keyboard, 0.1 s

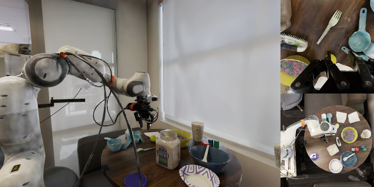R 26 273 850, 5 98 18, -86 -5 51, 47. Camera 409, 0 7 100, 100 2 0

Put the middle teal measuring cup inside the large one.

> a22 f11 w3
